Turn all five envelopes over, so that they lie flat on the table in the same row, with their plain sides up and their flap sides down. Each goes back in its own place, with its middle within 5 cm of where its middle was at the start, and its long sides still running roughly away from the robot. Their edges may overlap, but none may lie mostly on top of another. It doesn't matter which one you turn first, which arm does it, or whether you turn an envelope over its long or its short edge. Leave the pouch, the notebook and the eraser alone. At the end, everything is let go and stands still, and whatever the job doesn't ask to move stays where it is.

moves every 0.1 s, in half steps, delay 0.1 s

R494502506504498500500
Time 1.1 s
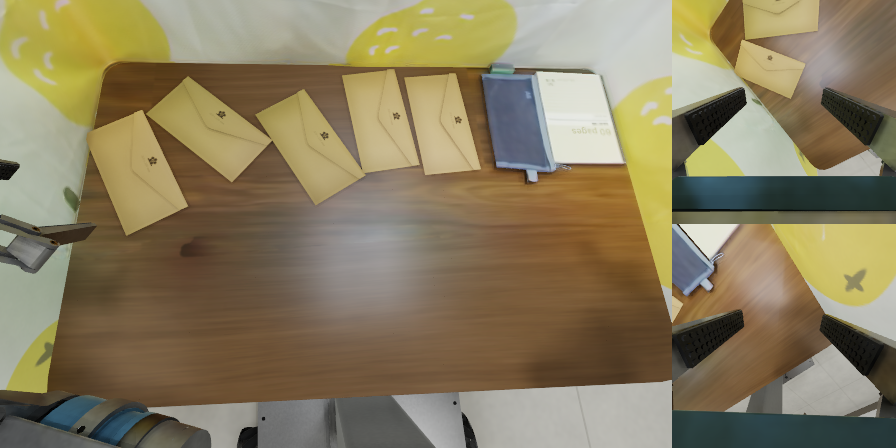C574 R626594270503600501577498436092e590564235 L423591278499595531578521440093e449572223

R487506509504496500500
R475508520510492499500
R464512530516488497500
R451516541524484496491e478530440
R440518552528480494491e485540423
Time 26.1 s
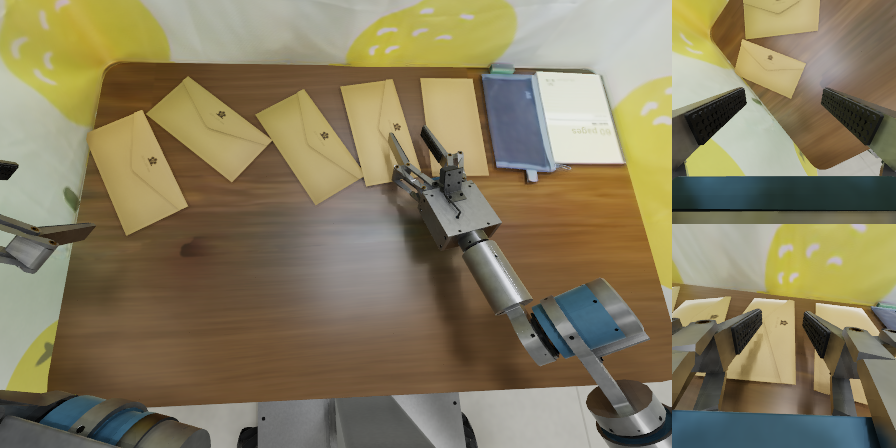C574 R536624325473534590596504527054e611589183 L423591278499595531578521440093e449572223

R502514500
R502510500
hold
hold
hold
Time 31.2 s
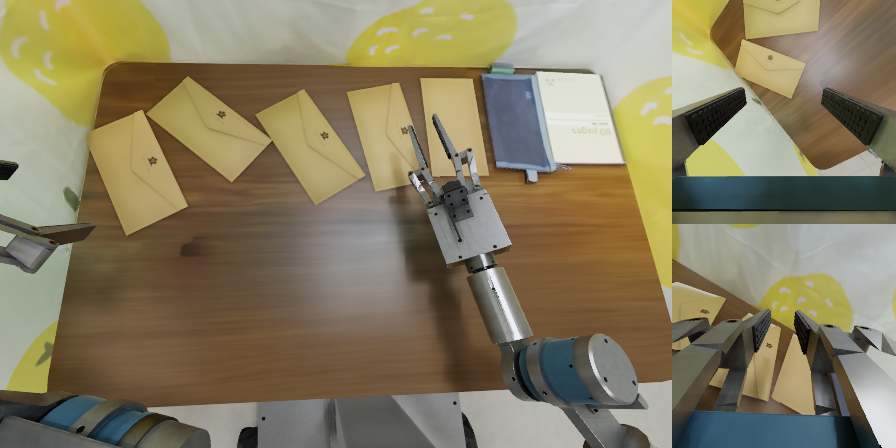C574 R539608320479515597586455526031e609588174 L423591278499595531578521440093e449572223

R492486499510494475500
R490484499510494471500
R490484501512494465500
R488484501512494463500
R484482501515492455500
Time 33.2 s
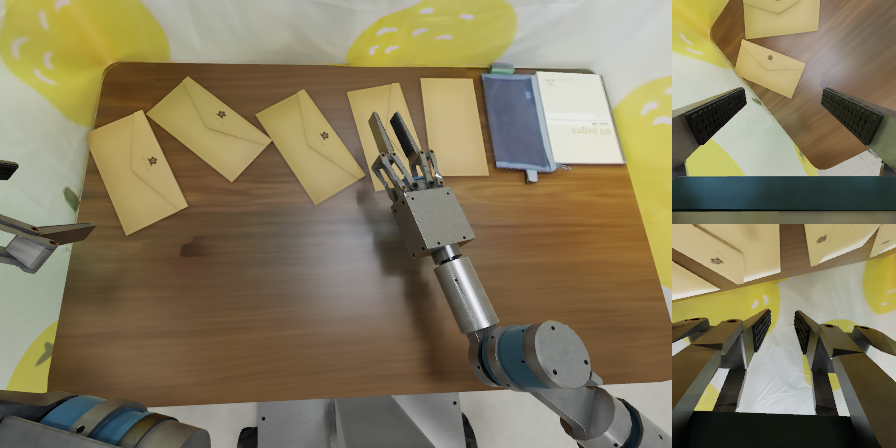C574 R524610323471513595406479474031e614590194 L423591278499595531578521440093e449572223

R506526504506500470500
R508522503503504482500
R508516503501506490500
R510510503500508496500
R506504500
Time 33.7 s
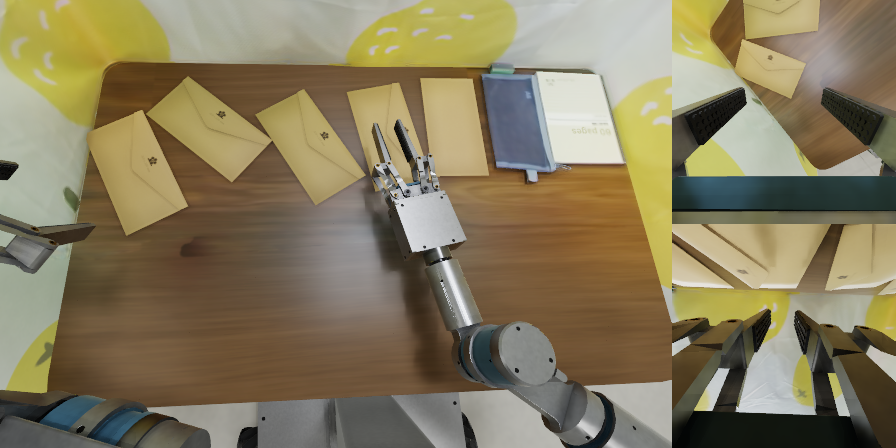C574 R526616324477515596403496478031e612589195 L423591278499595531578521440093e449572223

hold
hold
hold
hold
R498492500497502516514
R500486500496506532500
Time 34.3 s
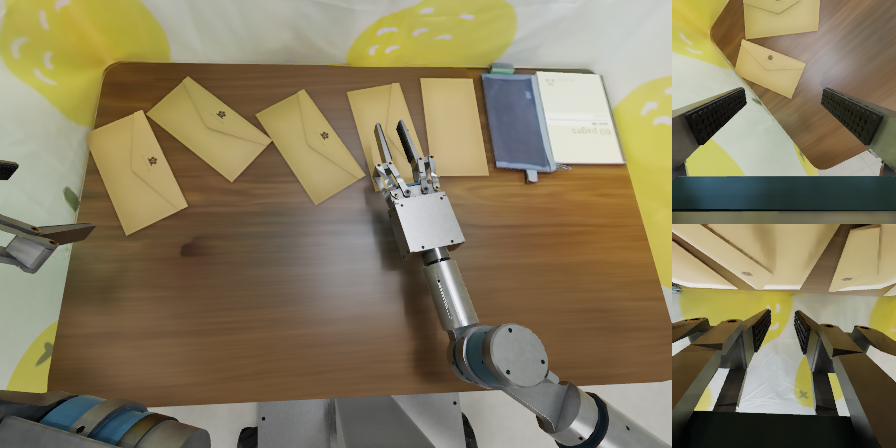C574 R526615323478515596403491479035e611589195 L423591278499595531578521440093e449572223

R504478498494510556500
R506470496491514576492
R506468496486514587494
R506468498486514593500
R510474499486514595500
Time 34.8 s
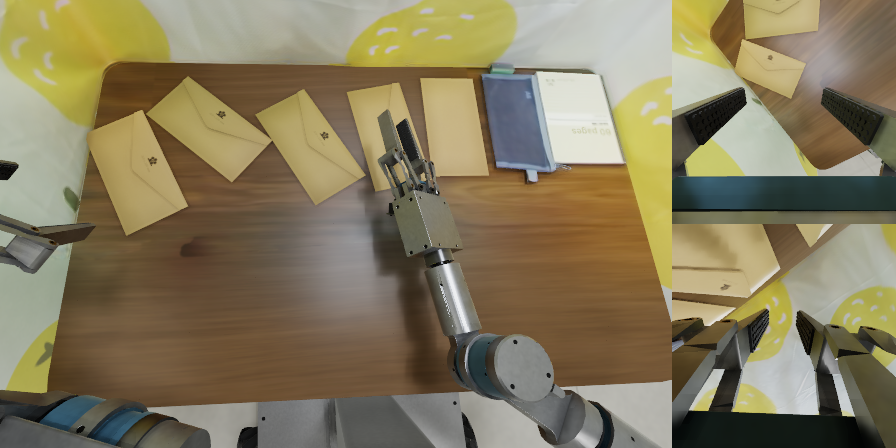C574 R527608323480510598434425494036e611589193 L423591278499595531578521440093e449572223

R510478499484512595500
R512488499480510593507
R514496499478510595507
R516508499474510592508
R516516499470510592505e515502487
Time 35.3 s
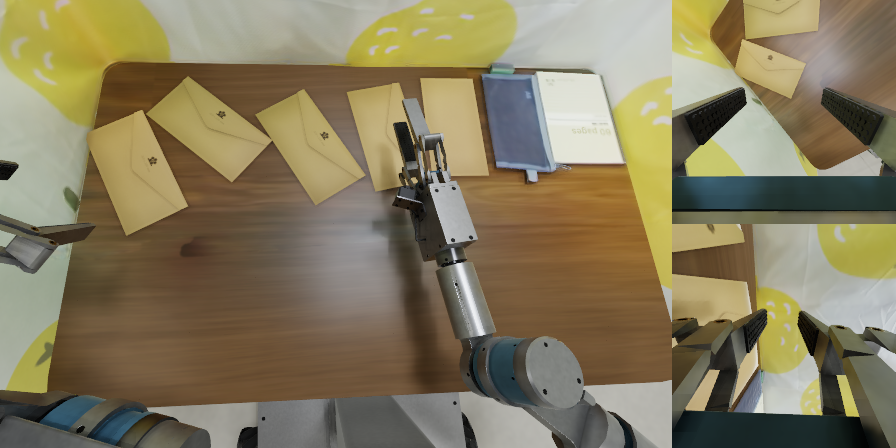C574 R531605323481513597521404517043e611589189 L423591278499595531578521440093e449572223

R520528499466512592507e513502485
R520536501464514590505
R522546501460518590507
R522552501456518587505
R518550501459518577506
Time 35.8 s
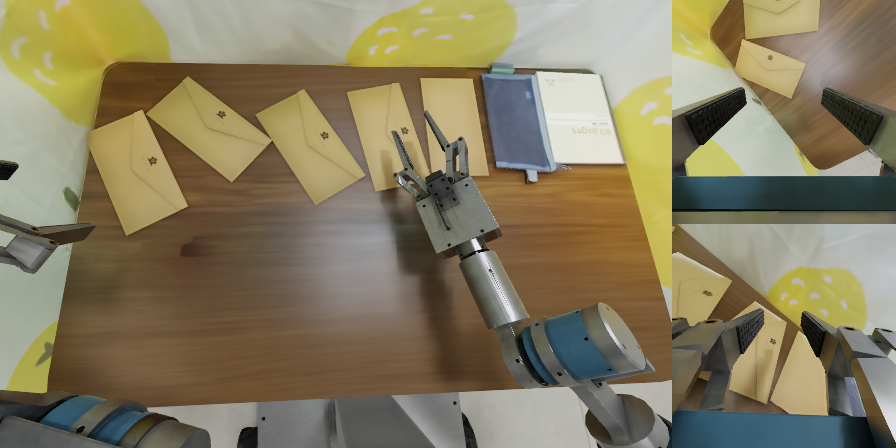C574 R536616323476531592587465534051e613589185 L423591278499595531578521440093e449572223

R520546503464520566500
R512534501475514542500
R508524501486508523500
R504518500493504510500
R500518500
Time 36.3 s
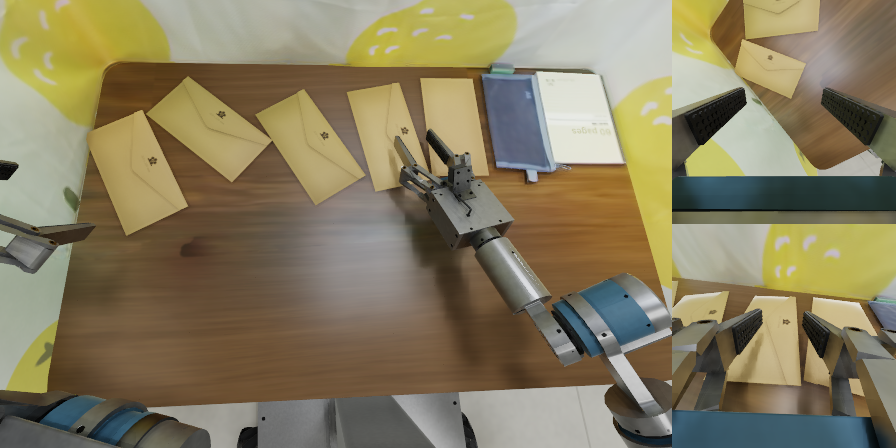C574 R539624323474540588596504527053e614589184 L423591278499595531578521440093e449572223

R500514500
R500508500
hold
hold
hold
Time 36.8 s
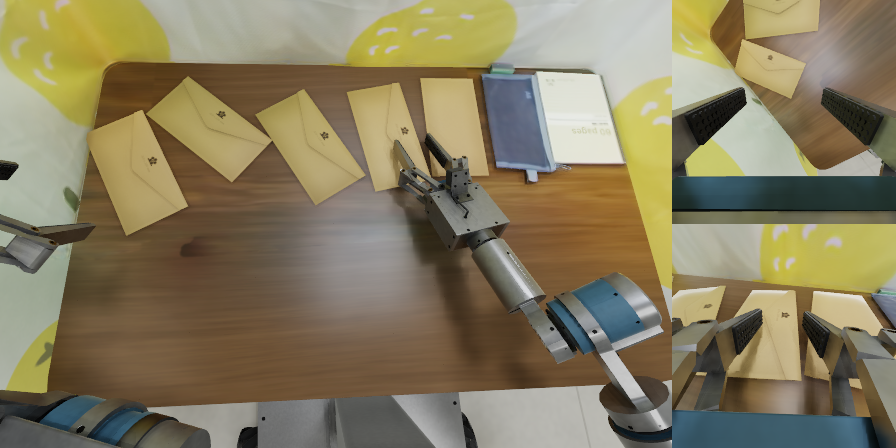C574 R539626323474540588596504527053e614589184 L423591278499595531578521440093e449572223

hold
R500508502500500504500
R500516502
R500518500
R500516500
R500508500500500502489
R502502496500500502488
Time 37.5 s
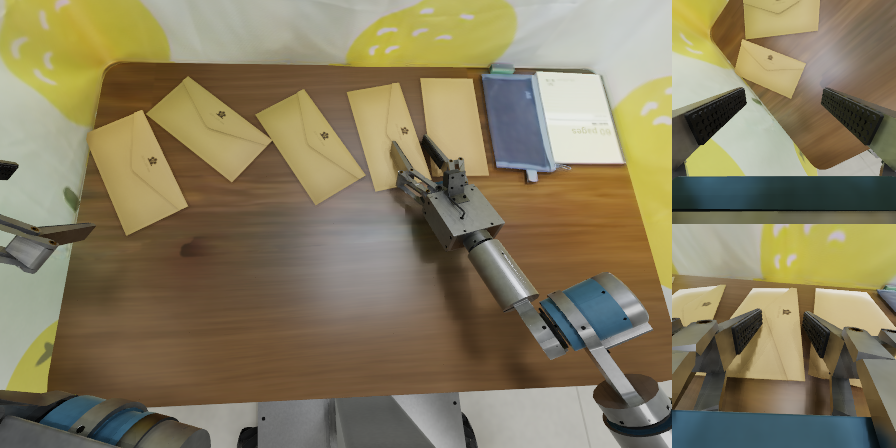C574 R539628324472538588596506527051e613589184 L423591278499595531578521440093e449572223

R502500496500500500487
R502500498498500500495
hold
hold
hold
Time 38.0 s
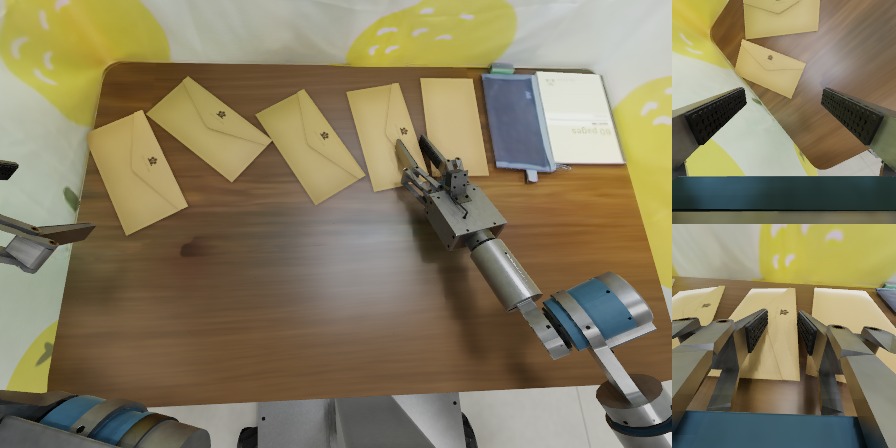C574 R539628324472539588596507527039e614589184 L423591278499595531578521440093e449572223

hold
R500502500500500498500
R498502500502498496500
hold
R500502498500498496500
R500502498500498496495
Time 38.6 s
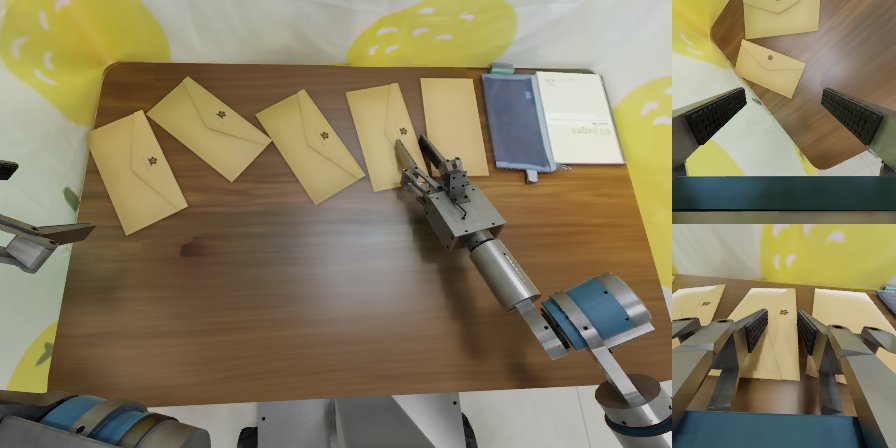C574 R539628324472539588596504528039e614589184 L423591278499595531578521440093e449572223

R500500500500500498495
R500500500500500500495
R500502500500500500507
hold
hold
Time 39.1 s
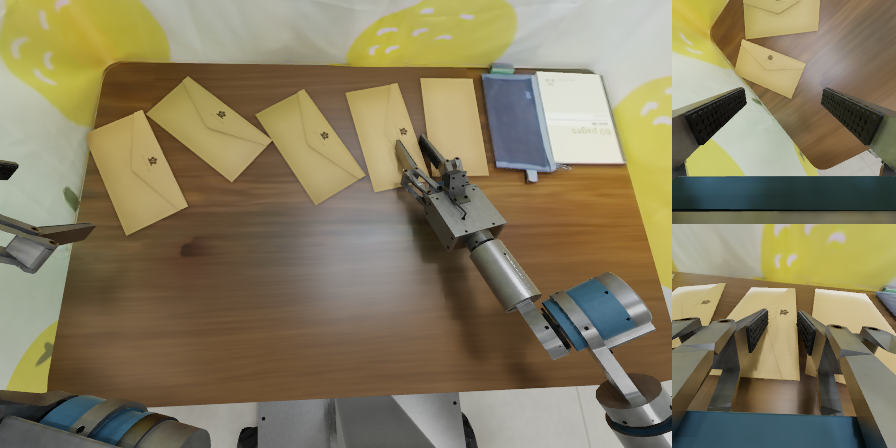C574 R539628324472539588596504529038e614589184 L423591278499595531578521440093e449572223

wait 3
R500498502
R500496502502500500500
R500494502
R500494502
R500492502502500500500
R500490502
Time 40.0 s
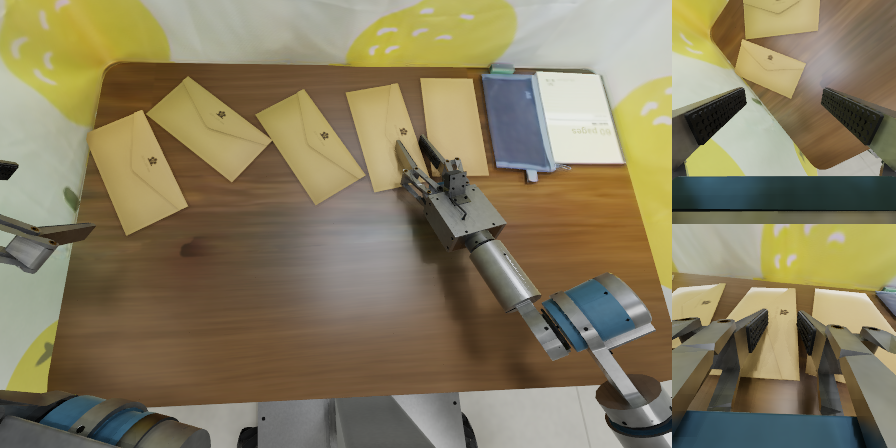C574 R539628324473539588596504528038e614589184 L423591278499595531578521440093e449572223

R500490500
R498490500
R498490502502500500500
R500492500
R500496500
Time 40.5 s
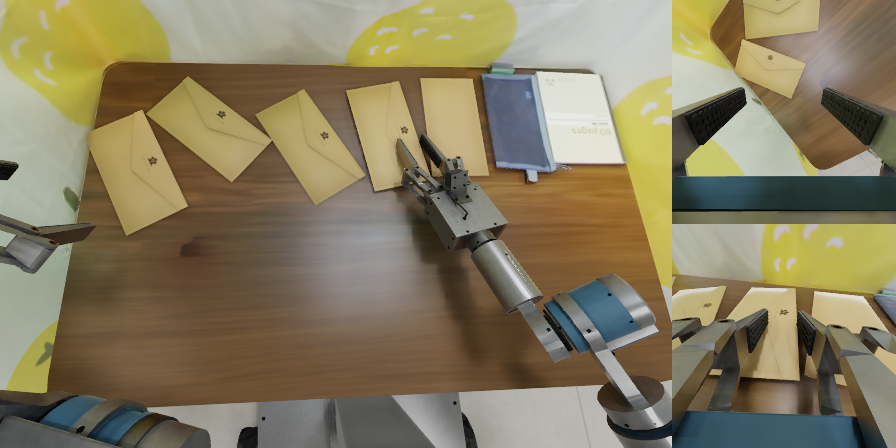C574 R539627323473538588596504528038e614589183 L423591278499595531578521440093e449572223

hold
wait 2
R500494500
R500490498504500500500
R502488498
R502488498
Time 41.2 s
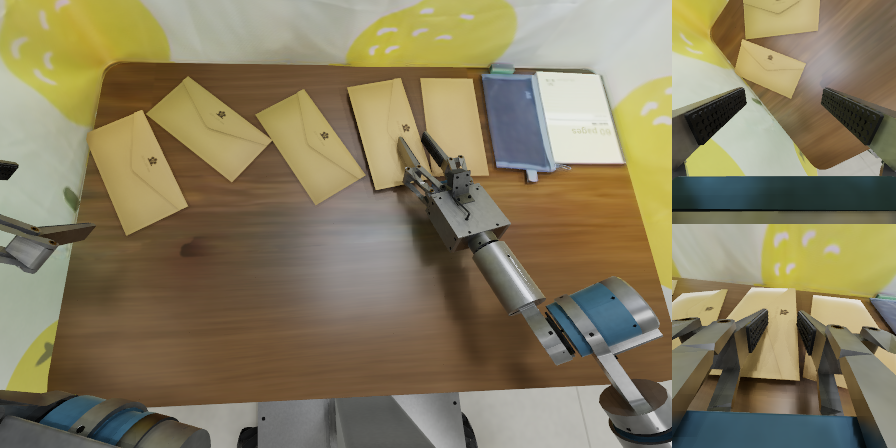C574 R539625323473537589596504528038e614589182 L423591278499595531578521440093e449572223

R502486500504500498500
R502486498
R504486498504502498500
R502484498
R500486496504500498500
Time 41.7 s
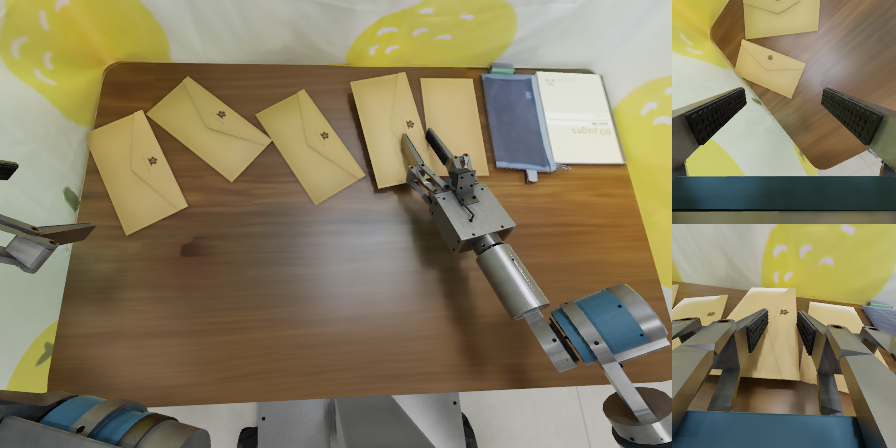C574 R540621323474534590596502527038e613589180 L423591278499595531578521440093e449572223

R502486498
R502486498504500498500
R502486498506500496500
R504488498506500494500
R502486498506500494500
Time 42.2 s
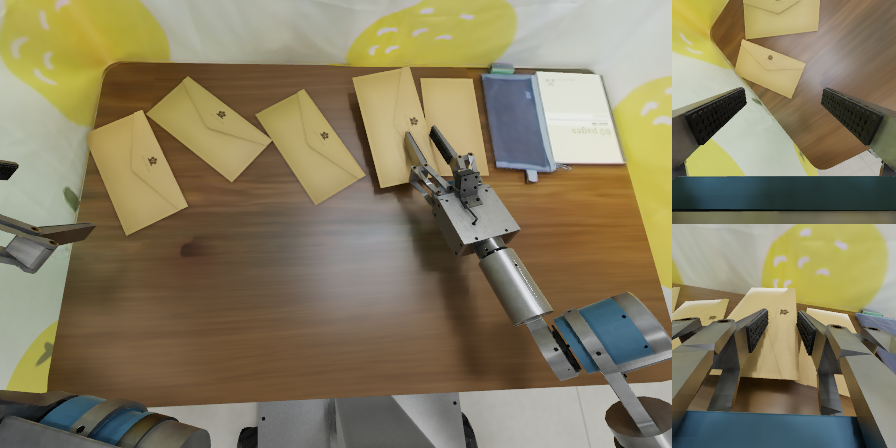C574 R541618322475531592596498527038e613589178 L423591278499595531578521440093e449572223

R502486498506500494500
R502488496506500494500
R500488496505500492500
R500488498505500492500
R500488500507500492500
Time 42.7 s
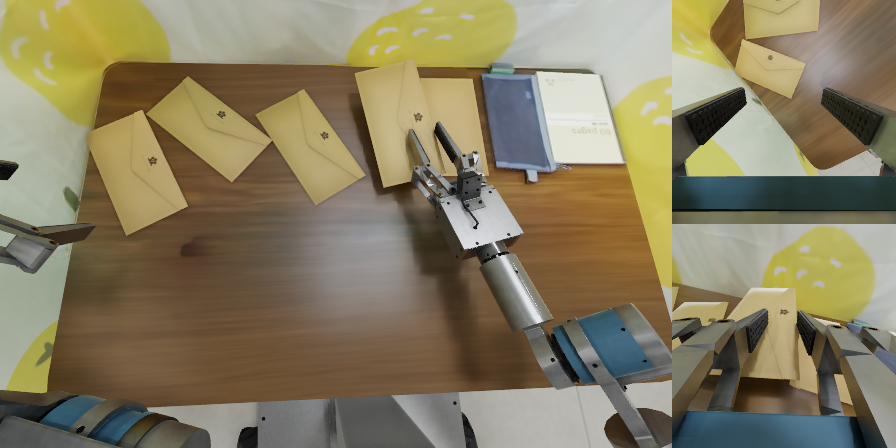C574 R542614322477527593596490527038e611588175 L423591278499595531578521440093e449572223

R500490498507500492500
R500492498505498492500
R500492498505498492500
R500492500505500492500
R498492500505500492500
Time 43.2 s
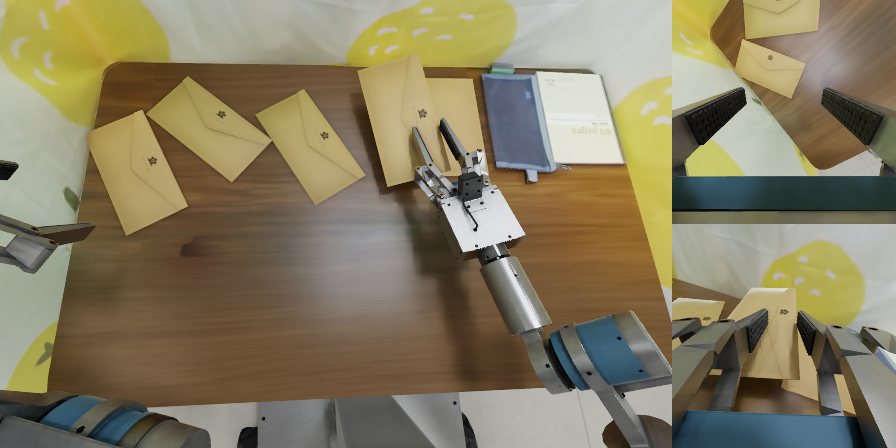C574 R542612322479524595595482526038e610588174 L423591278499595531578521440093e449572223

R498496498
hold
hold
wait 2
R500498500502498498500
R500496500502498496500
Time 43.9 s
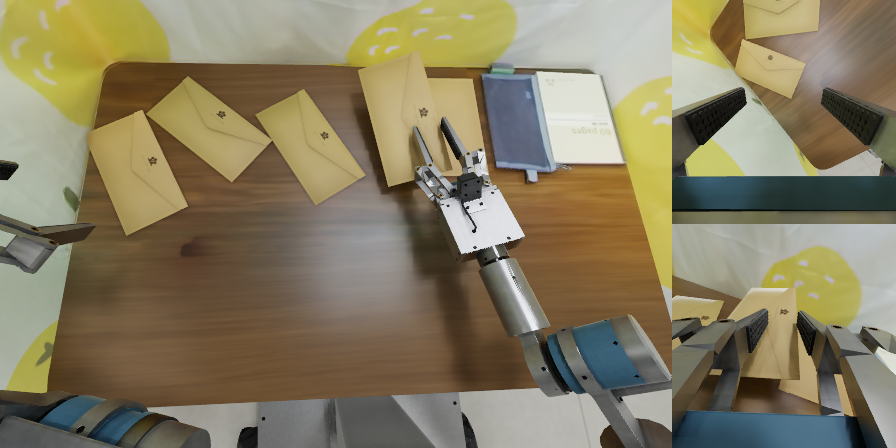C574 R542611321479523595594480526038e609588173 L423591278499595531578521440093e449572223

R500496500502500494500
R498496500502500494500
R498498500502500494500
R500496500504498494500
R500496498505498492500e510502505
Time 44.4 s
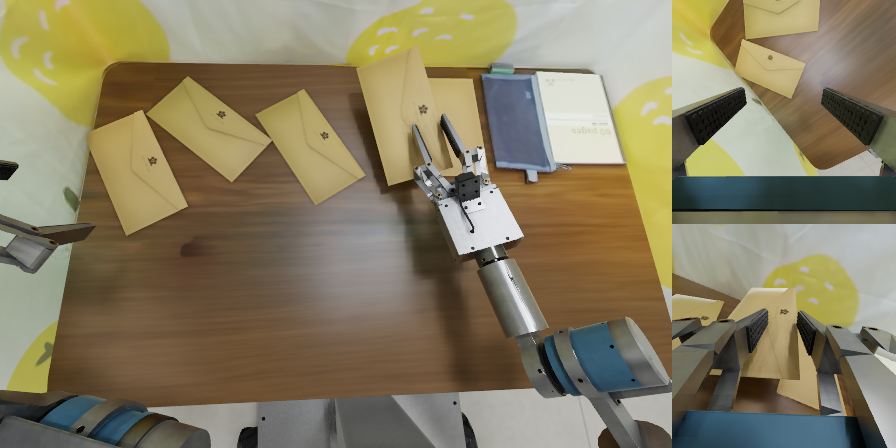C574 R542610321479522595593475526038e608587173 L423591278499595531578521440093e449572223

R498496498505498492500
R498496500505498490500
R500496500503500490500
R498494498505500490500
R498494498505498490500
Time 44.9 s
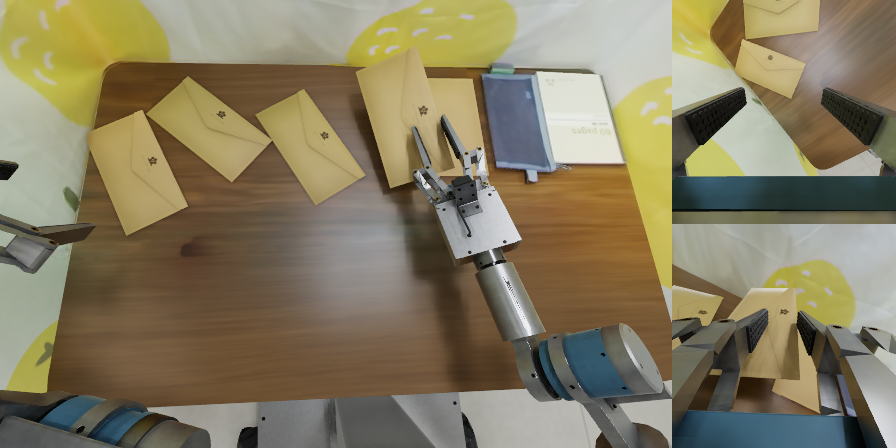C574 R541609321480520596590466526038e609588174 L423591278499595531578521440093e449572223

R498496500505498488500e511504509
R498496500505498490500
R500494500505498488500
R498496500505498488500
R498494500505496488500
